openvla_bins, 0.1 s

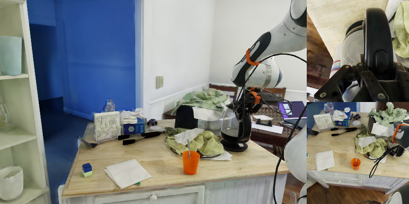R 458 77 1023, -1 85 53, -100 -3 2, 40. Camera 507, 2 -97 -23

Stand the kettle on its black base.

128 128 128 128 128 128 1
